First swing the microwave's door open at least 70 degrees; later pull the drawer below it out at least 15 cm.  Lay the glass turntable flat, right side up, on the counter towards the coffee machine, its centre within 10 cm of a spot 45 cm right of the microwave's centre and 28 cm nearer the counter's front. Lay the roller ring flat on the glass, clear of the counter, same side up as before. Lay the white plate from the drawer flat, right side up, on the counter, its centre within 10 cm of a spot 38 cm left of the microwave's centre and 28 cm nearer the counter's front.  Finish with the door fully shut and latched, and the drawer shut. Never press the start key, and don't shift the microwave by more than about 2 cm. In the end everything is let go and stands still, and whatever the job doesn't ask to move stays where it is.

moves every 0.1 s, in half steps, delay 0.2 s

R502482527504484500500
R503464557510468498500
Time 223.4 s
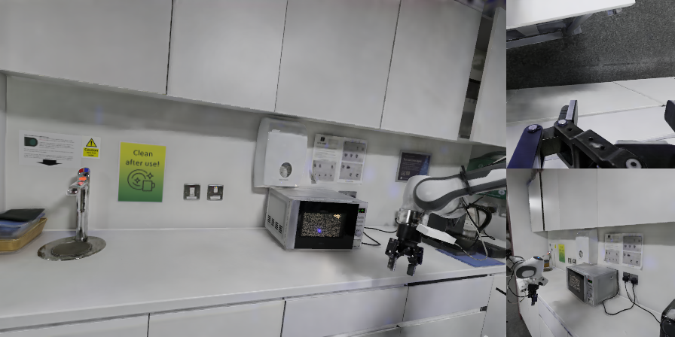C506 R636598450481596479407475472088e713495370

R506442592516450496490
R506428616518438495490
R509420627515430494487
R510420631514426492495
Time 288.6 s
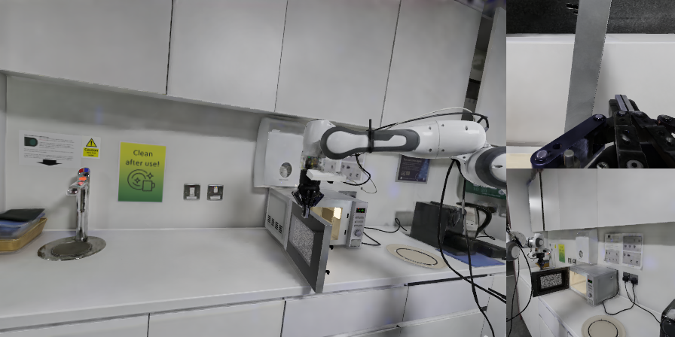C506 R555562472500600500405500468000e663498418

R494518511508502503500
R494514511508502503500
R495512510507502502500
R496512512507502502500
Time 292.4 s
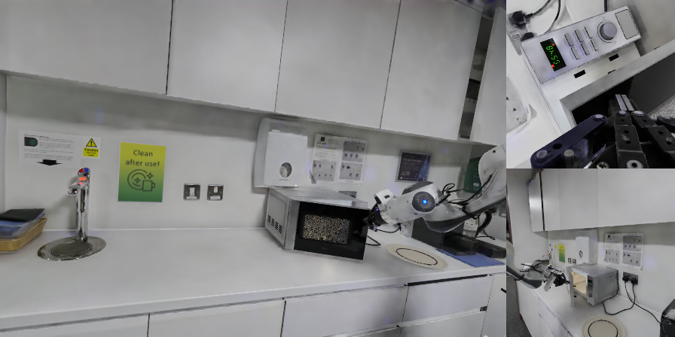C506 R636572522493546588471584454000e700489389

R502492604521472483500
R498492606520476486500
R493492604513482490500
R482492591509488495500
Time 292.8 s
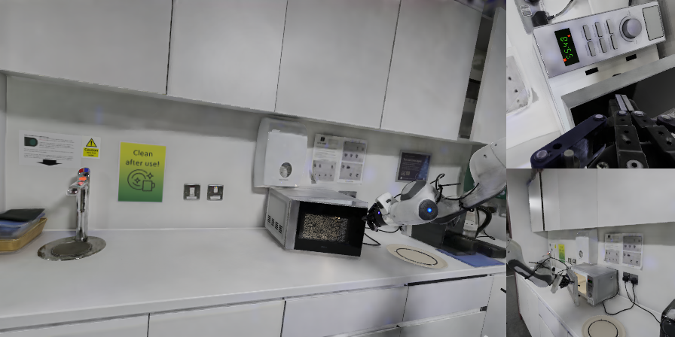C506 R639573531485538591485590459000e697488396

R476490582506494498500
R476488571
R477488563
R478488558
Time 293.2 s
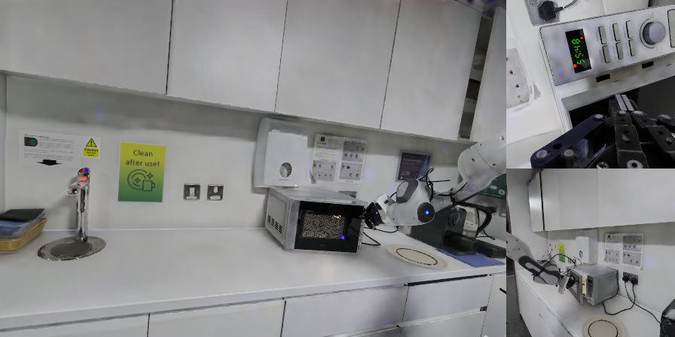C506 R639573541481535592489592462000e694488404

R479488556
R480488553
R480488553
R480488553
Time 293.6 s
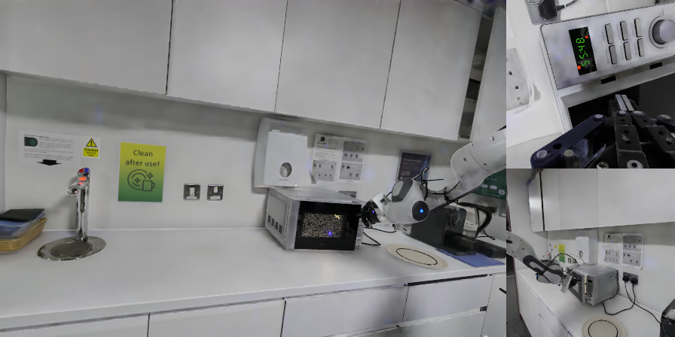C506 R638573545481535592489592462000e692489408

R481488555
R481488555
R481490555
R481488555
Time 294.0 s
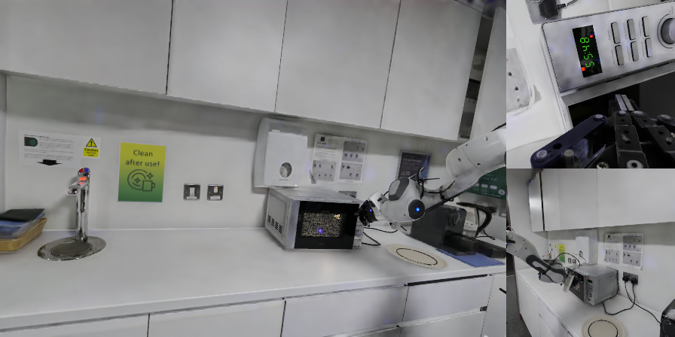C506 R637573549481535592489592462000e691489411

R480488559
R480488564
R477488569
R478488564
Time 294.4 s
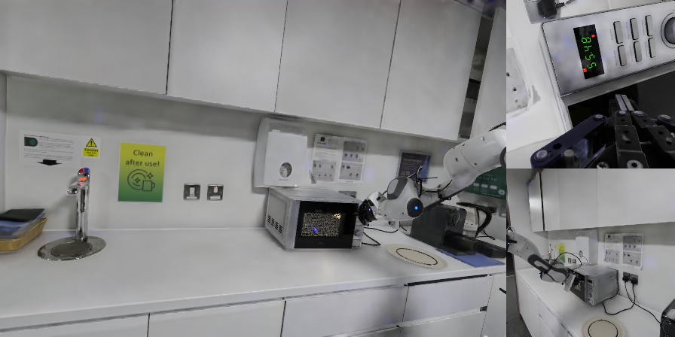C506 R637573551480536591490592461000e690490413

R481488561
R481488555506498500500
R481488550
R482488548
